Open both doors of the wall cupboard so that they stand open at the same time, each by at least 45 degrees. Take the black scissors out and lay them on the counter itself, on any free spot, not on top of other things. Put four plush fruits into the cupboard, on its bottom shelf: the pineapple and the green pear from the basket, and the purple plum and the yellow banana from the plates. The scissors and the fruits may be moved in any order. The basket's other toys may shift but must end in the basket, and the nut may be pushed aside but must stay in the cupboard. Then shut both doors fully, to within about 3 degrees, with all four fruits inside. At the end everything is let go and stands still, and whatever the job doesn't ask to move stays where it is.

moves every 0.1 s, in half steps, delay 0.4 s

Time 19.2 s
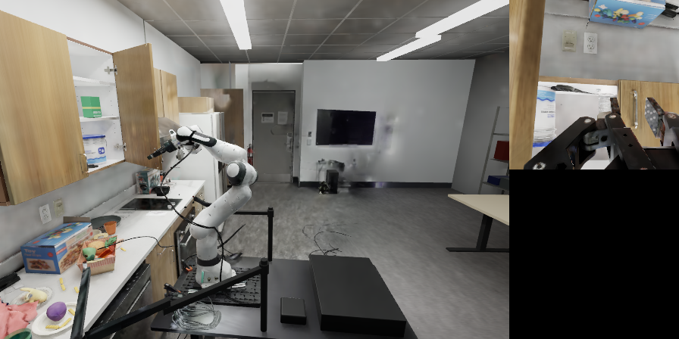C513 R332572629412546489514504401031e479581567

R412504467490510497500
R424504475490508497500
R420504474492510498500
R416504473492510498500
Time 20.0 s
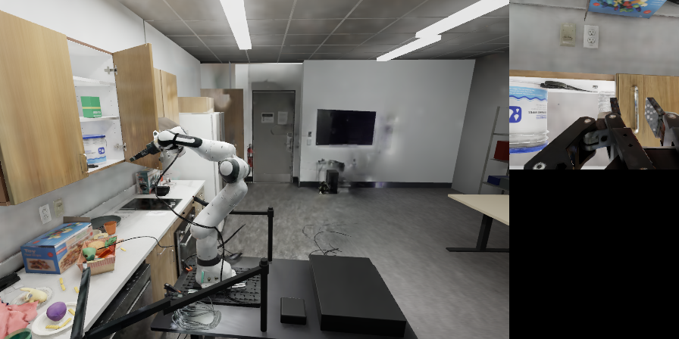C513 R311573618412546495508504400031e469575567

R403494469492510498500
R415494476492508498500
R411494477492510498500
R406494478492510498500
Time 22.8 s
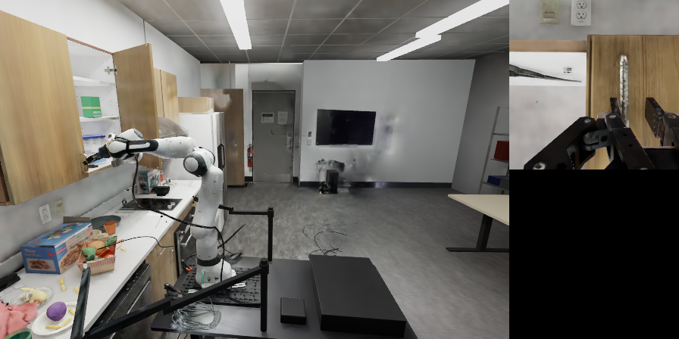C513 R259574599411546503498503400031e426565566

R494504505
hold
R504498499
R505498497
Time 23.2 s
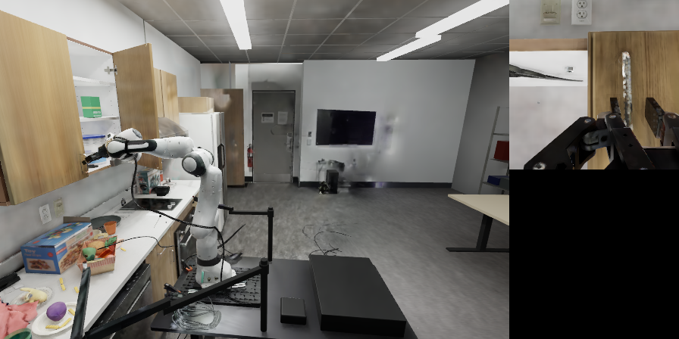C513 R257574600412547503497501400031e424565567

R505500497
R505502497
R504502499
R504502499
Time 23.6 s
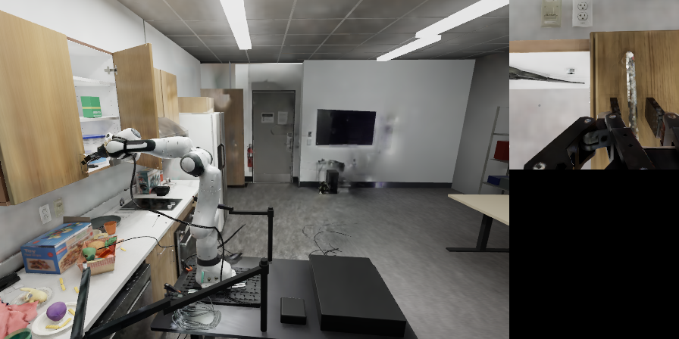C513 R256574601412547503496500400031e423565567

R504502499
R505502497
R504502499
R504502499
R505502497
R504502499
R504502499
R504502499
R504502499
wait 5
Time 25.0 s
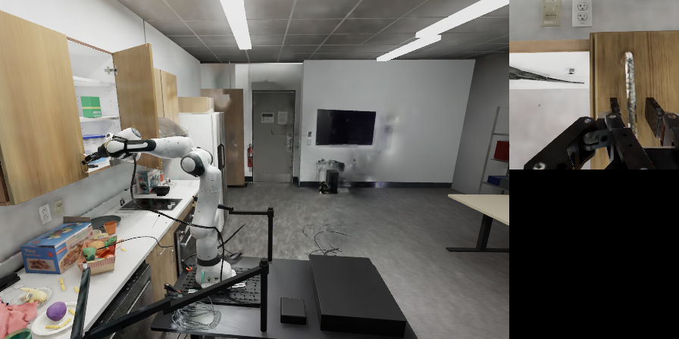C513 R257574601412548503496500400031e423565567

R498500499502500501469
R498500499502500501469
R498500499502500501473
R498500499500500500483
R499500498500500500491
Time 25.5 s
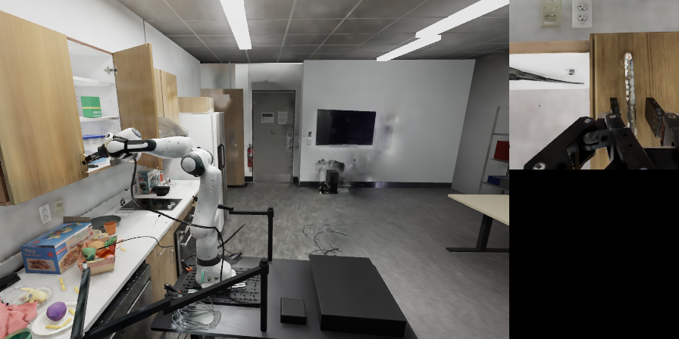C513 R257574601412548503496500400027e424565567

R499500498500500500491
R499500498500500500491
hold
hold
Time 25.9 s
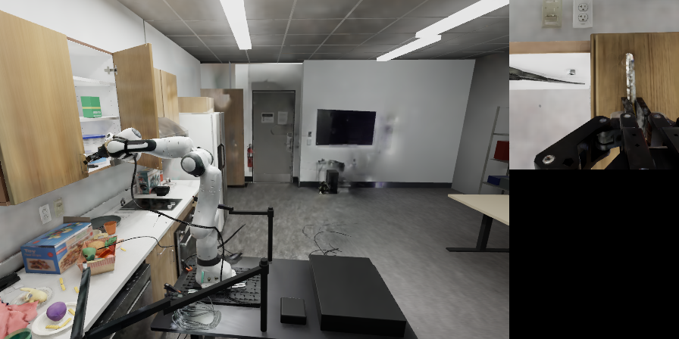C513 R257574601412548504496501400009e424565567

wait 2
R512500495
R525500493500502500491
R554500487500506500491
R581500481499508502491
R594500478499510502491
R607500472499510502491
R612500467499510502491
R614500463499512502491
R591500467499510504491
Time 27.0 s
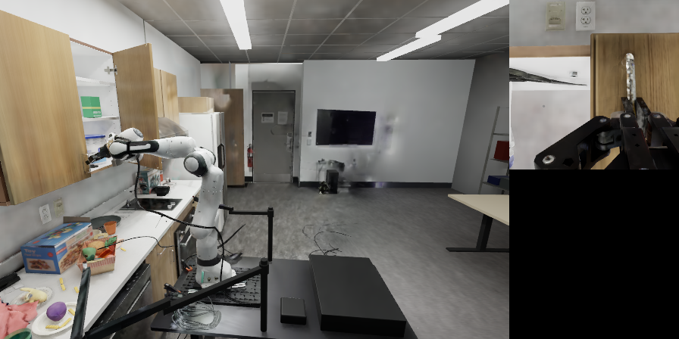C513 R263574600412548506493501400009e430565565

R591500463499510504491
R590500458499510504491
R595500456499512502491
R579500461499510502491
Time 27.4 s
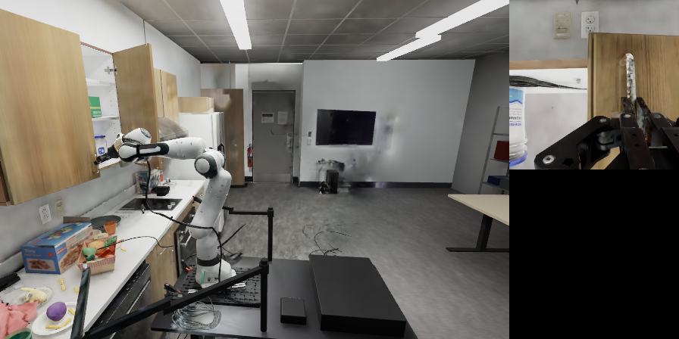C513 R276574597413548510489502401009e442566562

R581498453499510502491
R585498448498510499491
R590498444498510499491
R576498450498510499491
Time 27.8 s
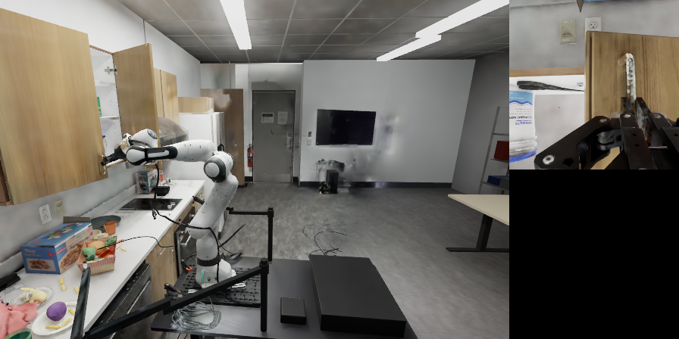C513 R289574592413547515484502401009e455569555

R578498444500510500491
R577498440499510502491
R580498435499512502491
R567498445499510502491
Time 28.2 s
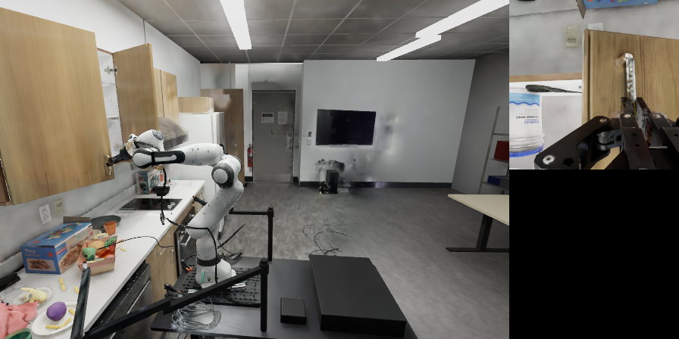C513 R300574586414548518480501402009e465574549

R567498439500510500491
R566498434500510500491
R570498429500512500491
R556498440499510502491
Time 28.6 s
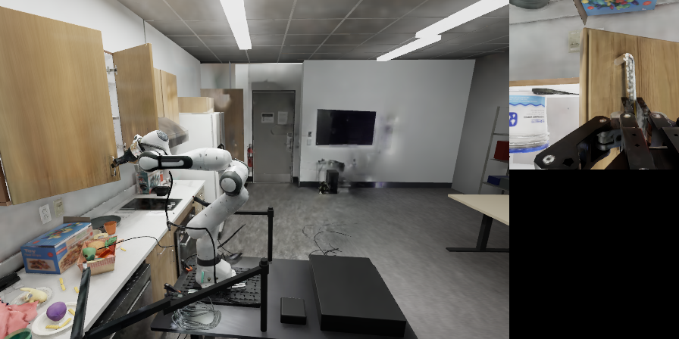C513 R308574580415547522476501403009e473580543

R556498433499510502491
R555498429499512502491
R559498424498512501491
R547498435499512502491
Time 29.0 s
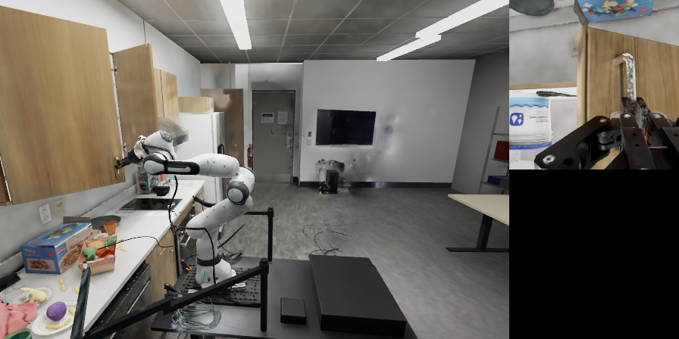C513 R319574570416548526472502404009e481589536

R546498430499510502491
R545498428499512502491
R547498420498512499491
R539498432498510499491
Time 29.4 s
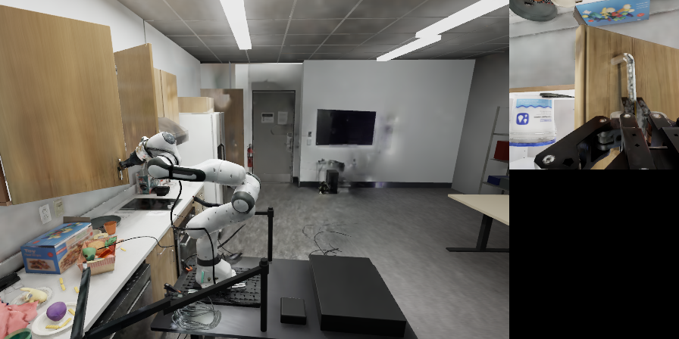C513 R326574562417547529468501405009e486596532

R539498428498512499491
R536498423498512499491
R539498414497514497491
R532498428497512497491
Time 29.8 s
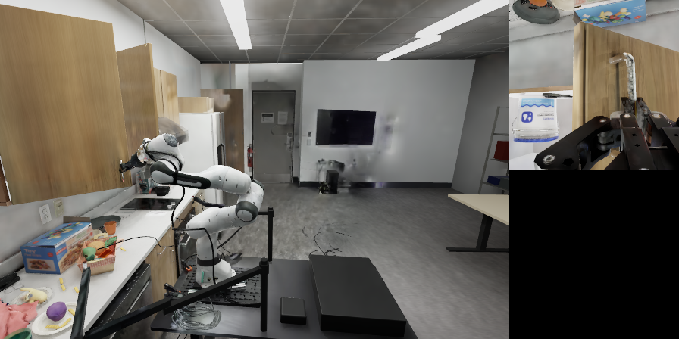C513 R334574551418546533463502407009e491604528

R530498421497512497491
R529496419497512497491
R530496409497512497491
R526496422497510497491
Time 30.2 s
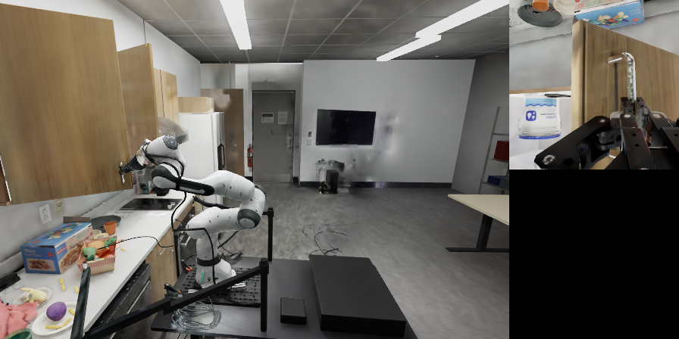C513 R339574540419546537459502409009e492610525

R522496415497510497491
R522496408496510499491
R521496398497512497491
R518496412496510499491
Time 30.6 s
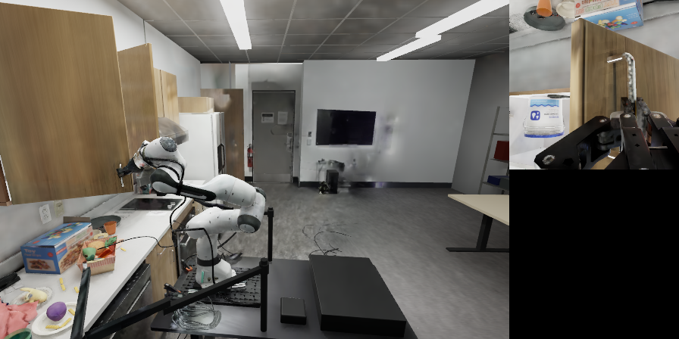C513 R343574529421546541454502411009e492613522

R514496404497510497491
R511496401497510497491
R511496395495510496491
R508496404495508496491
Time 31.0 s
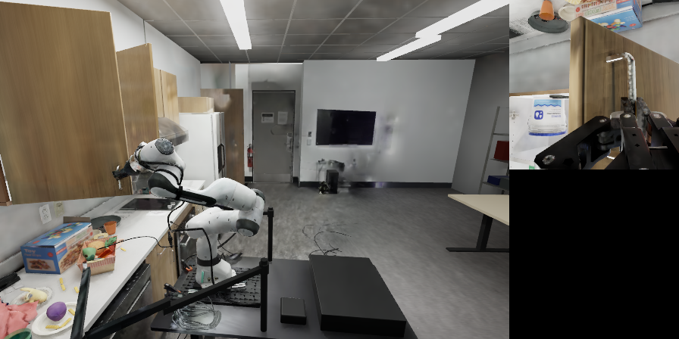C513 R345574519423545546450502414009e490614518

R505496407495506496491
R503498415495504496491
R503498421493502496491
R501498427494502494491
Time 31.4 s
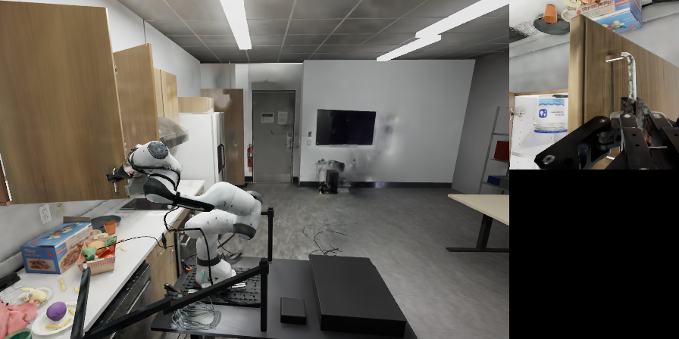C513 R347574508426544550445502416009e487615513

R501498434494500494491
R502498440494500494491
R500498444494498494491
R501498448494498494491
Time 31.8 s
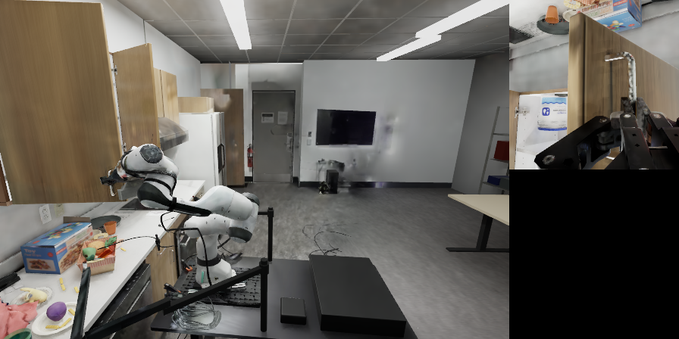C513 R347574500427543553442502419009e483616509

R501498448494498494491
R501498448492498493491
R502498452492498493491
R503498457494498494491
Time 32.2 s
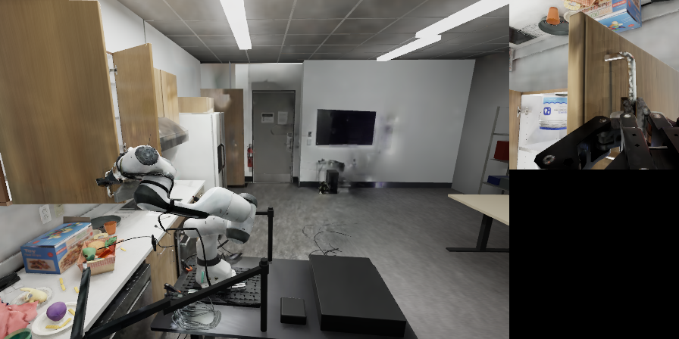C513 R347574496428543554441502420009e481616507

R503498463494496494491
R502498465494496494491
R502498467494496494491
R504498468494496494491
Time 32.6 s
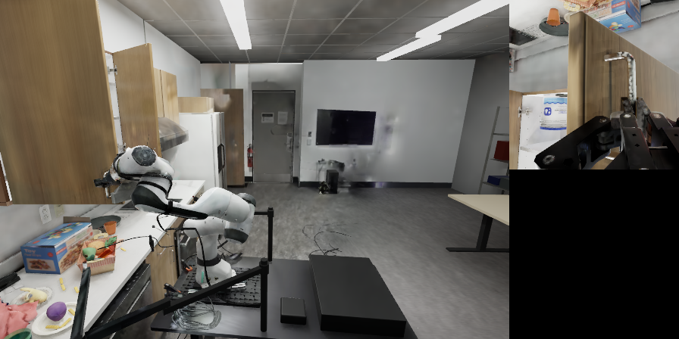C513 R347574494429544555440502420009e480615506

R504498468494496494491
R504498468494496494491
R503498470494496494491
R503498470494496494517
R503498470494496494517
R503498470494496494517
R498498472493496496508
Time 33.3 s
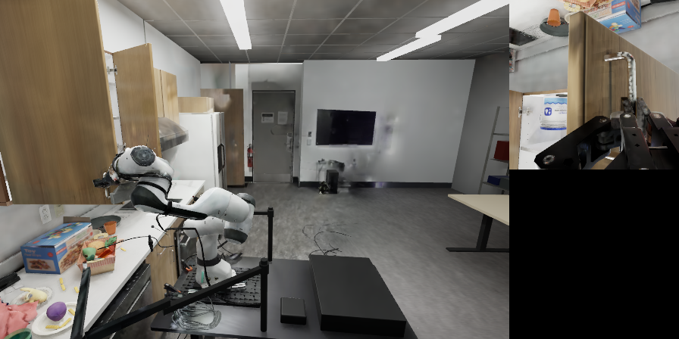C513 R347574493429544555440502420009e479615506

R491500481493496496500
R486500490495498496500
R486500498
R489500501
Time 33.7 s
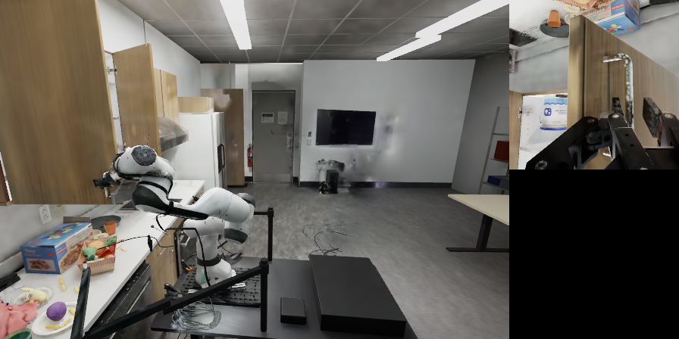C513 R348574491429544555440502420026e479615506

R494500500
R494500498
R494500498
R500502508503502505500
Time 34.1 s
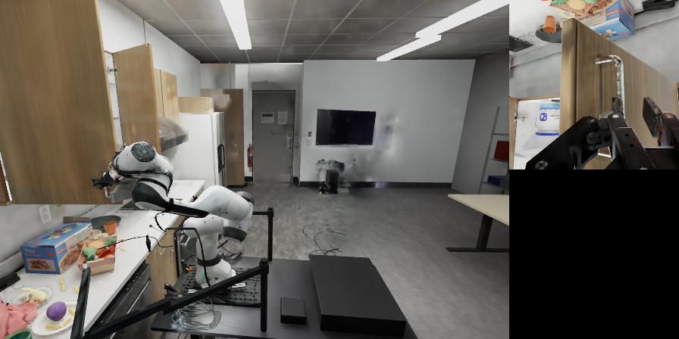C513 R348574490429548552441501419027e478613506

R503504518506504508500
R529504500506504508500
R553504485506504508500
R564504475508504509500
R561532485503498503500
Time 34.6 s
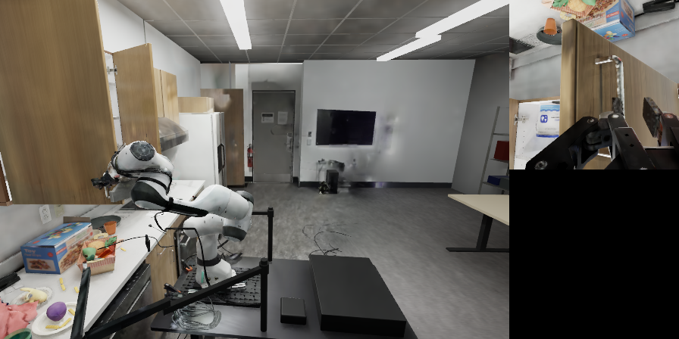C513 R348574490429548552441501419027e478613506

R547560497501494498500
R532574512497492495500
R514590523497492495500
R500594527496492499500
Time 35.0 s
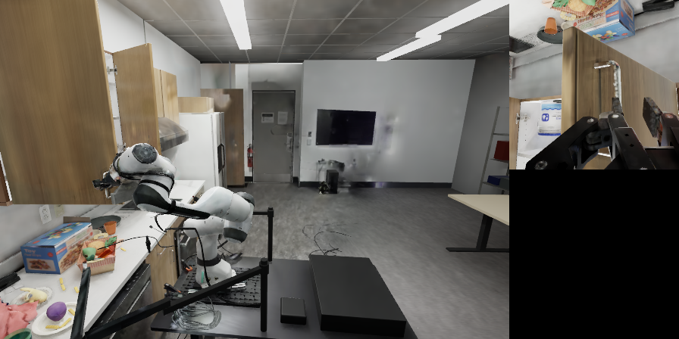C513 R351574487429546553441501420027e479614506

R490598526498492501500e553534539
R494572525499496504500e544528534
R494574525
R493576523501496504500
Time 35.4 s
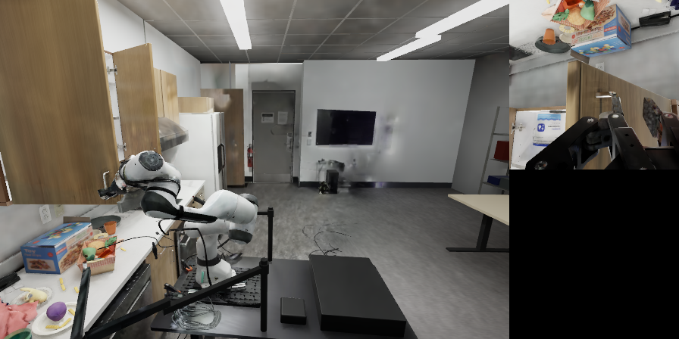C513 R354586485429551549444502417027e484617510

R487588521499494504500
R491566522500496506500e535526529
R492568525500498506500e535524529
R491572524500496506500
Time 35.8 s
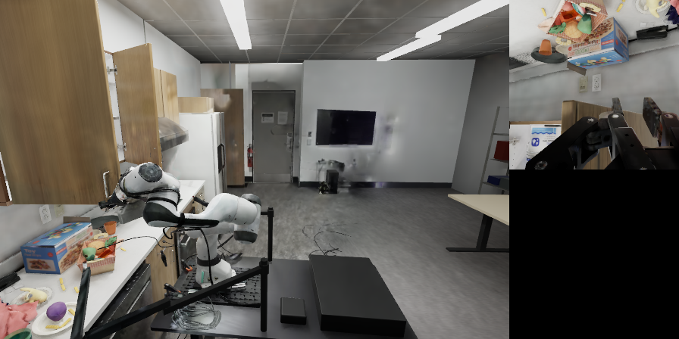C513 R352598486430553547445502416027e488619513

R489584522500496506500
R492566520500496506500
R487568521500496506500
R483570522498496506500e521516521
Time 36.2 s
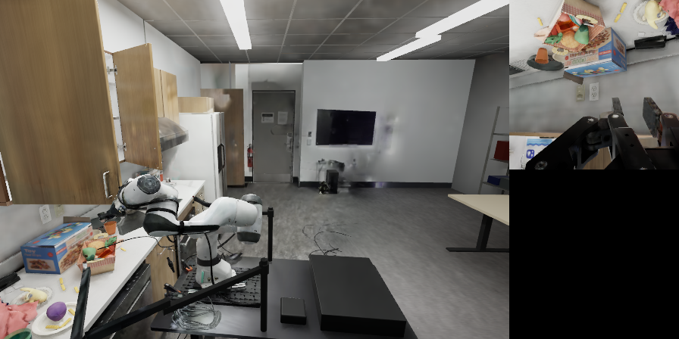C513 R349608487430554546446502416027e490620514

R479582521e519514518
R485564521
R482568518499496504500
R500500500500500500500
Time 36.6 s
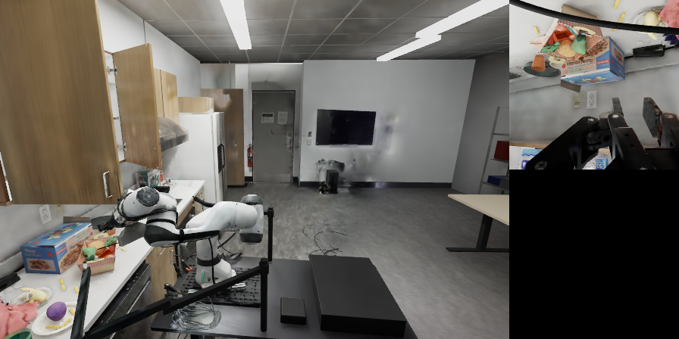C513 R346620487430555545447502415027e492621516

R500500500
R505498497
R506500502
R505502504
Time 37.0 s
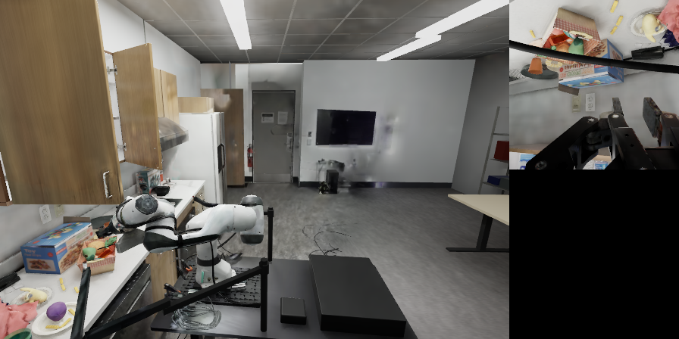C513 R344625487429554545447500415027e492622516

R506502506
R506502506
R512498516
R519492529
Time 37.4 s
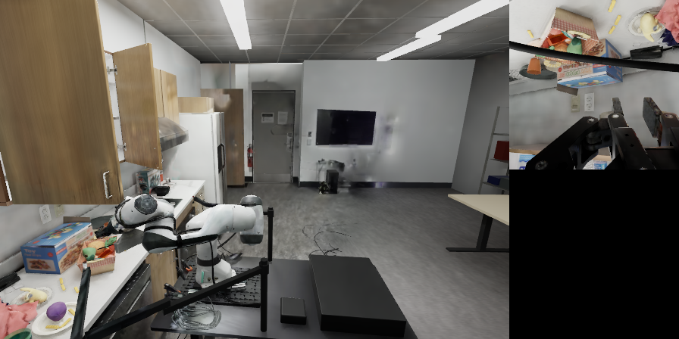C513 R344624486429554545447500415027e491622515

R529488555501500498500
R539484579501498498500
R541480592501496498500
R541488606499494496500e552502583
R537498612498492493500e552500589
R534508617498492493500
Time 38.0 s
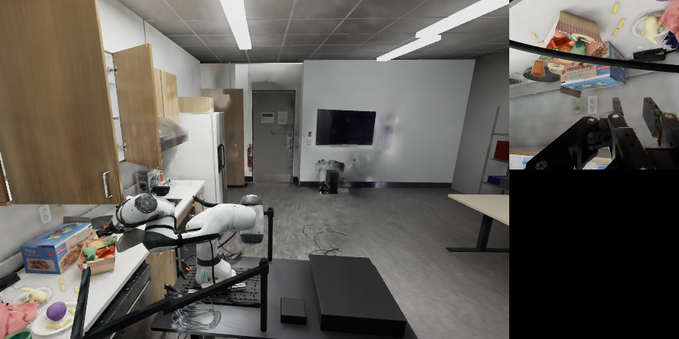C513 R346624489431556545446501416027e493621518

R525508597498492493500
R515516596498492493500
R506520598497490491500
R500526609493490488500e523488570
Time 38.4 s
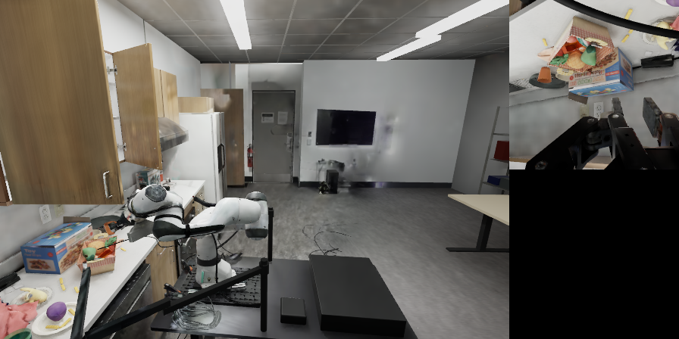C513 R352624502433561542447501415027e498620526

R497520593495490490500e519488562
R489522591495490490500
R482528588493488488500
R475534595492490485500
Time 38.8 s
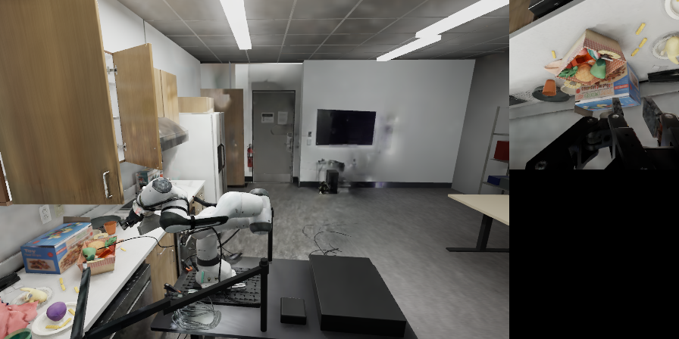C513 R354628514438568538449502414027e501618535

R474530580493490488500
R469530581493490488500
R465532581493492488500
R460534592492492485500
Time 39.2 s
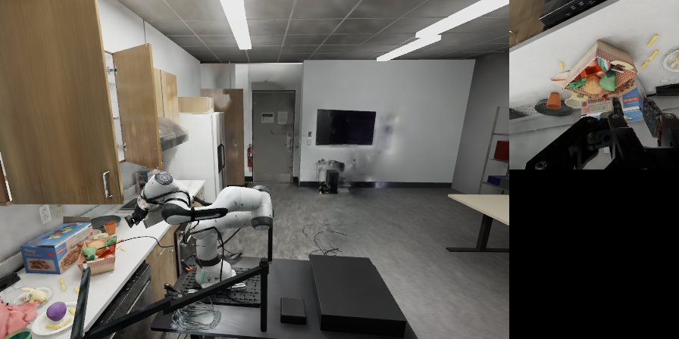C513 R354631524442574535450502413027e502616539

R462528578495494488500
R453530578493494488500
R447534578494496486500
R441538585493496483500
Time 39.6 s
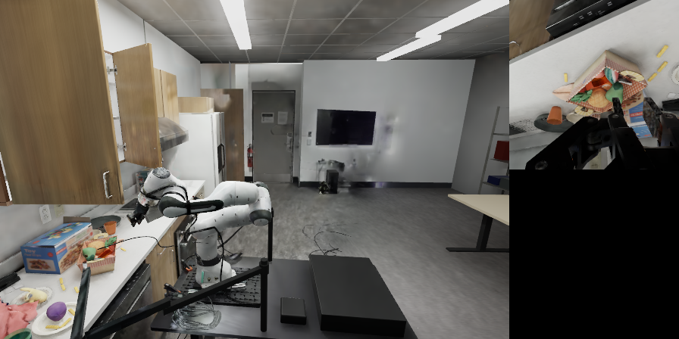C513 R351636536449581529452501412027e500610541

R449534572494496486500
R441540564494496486500
R431542554493496483500
R423544554491496481500
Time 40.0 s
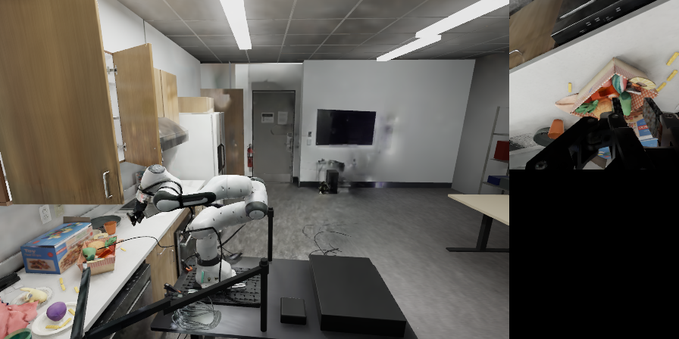C513 R346640546456586525452501412027e494602540

R430534544493496483500
R422536537493496483500
R416540529493496483500
R408546527491496483500
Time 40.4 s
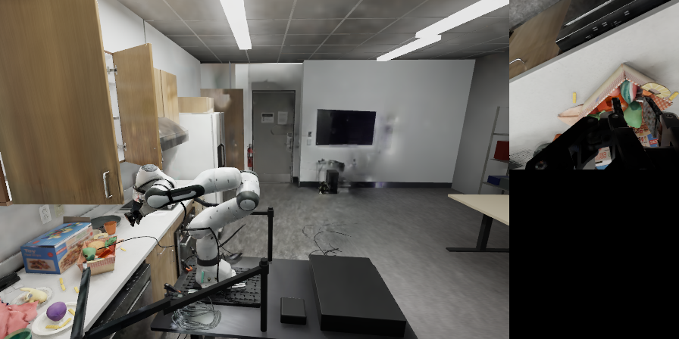C513 R339646554463591521451501413027e484590538

R420538522492496485500
R417544511494498486500
R415548497494498486500
R410554487494498486500
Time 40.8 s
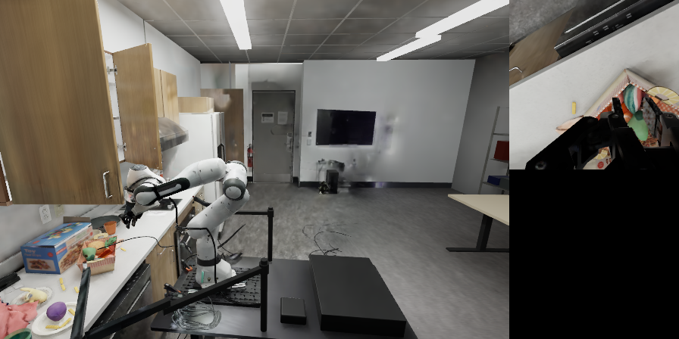C513 R330652558472595517450501413027e468579539

R424546488497500491500
R425548477497502491500
R426550467496504493500
R425554458496504493500
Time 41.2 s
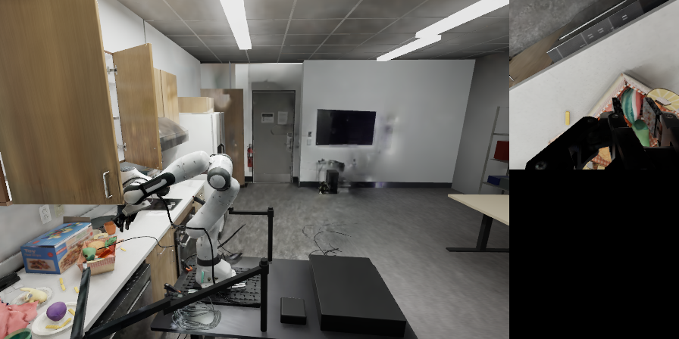C513 R320658559481597512450501413027e451570543

R436546464497504495500
R437550460497504495500
R437552454497504495500
R433556444497504495500
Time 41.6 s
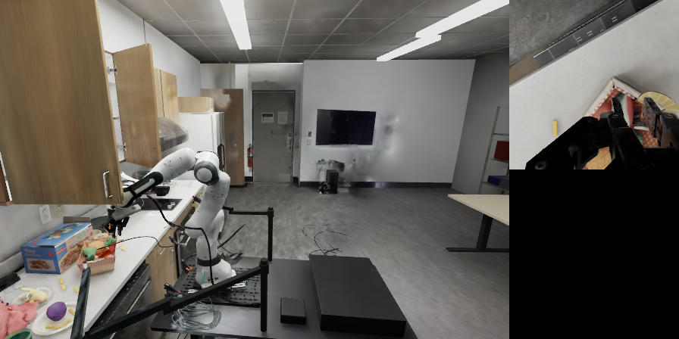C513 R311665555487599508449501414027e435567548

R444546450
R443548445497504497500
R445550441497504497500
R444552437497504497500
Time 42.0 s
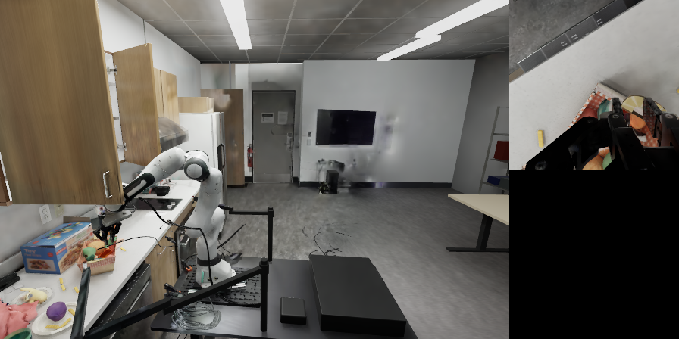C513 R304672549492599507447502415027e422566554

R453548442
R457544443498504499500
R464538447
R469532449500502500500
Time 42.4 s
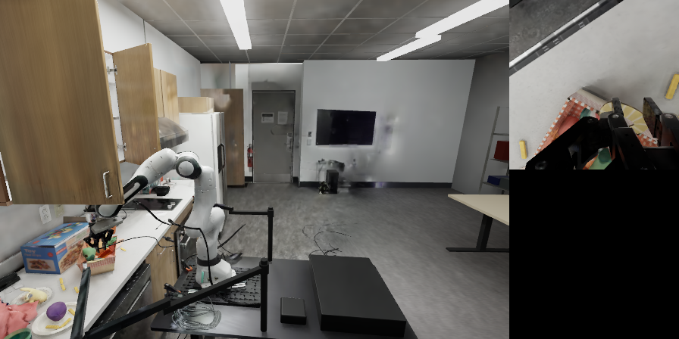C513 R297679542495600505445502416027e410568560

R475528453
R479524458
R483520466502500501500
R488518471
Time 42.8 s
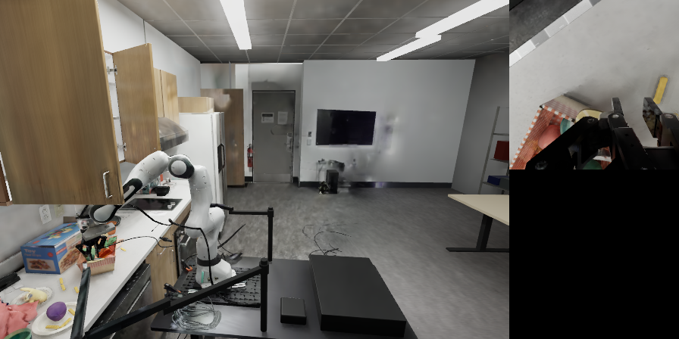C513 R292684535497600503443501418027e400571565

R491516474
R492514477502500501500
R492514477
R494512479
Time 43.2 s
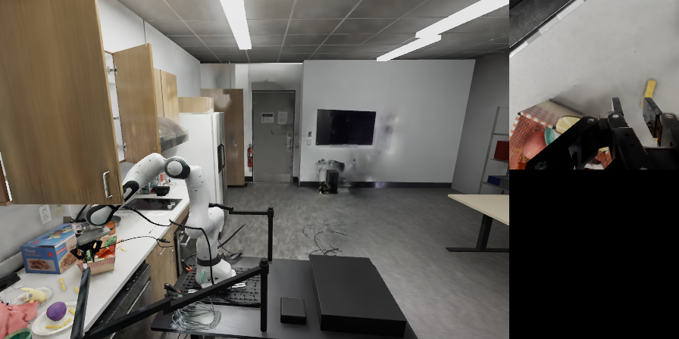C513 R289687531498600501443500418027e395573567

R496510484
R500508487
R503506490506498502500
R502504492506498502500
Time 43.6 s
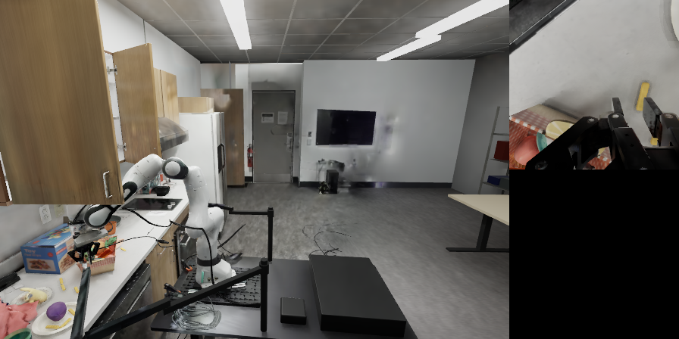C513 R288689529498600500442499419027e392574567

R504502493
R503502497
hold
R501500504
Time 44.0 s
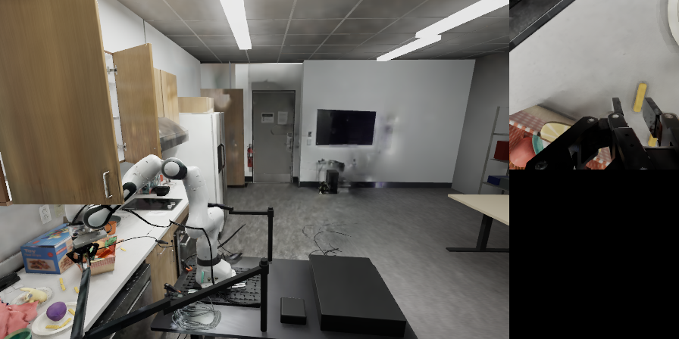C513 R287689528498600501442500418027e391575567

R501500504
hold
hold
hold
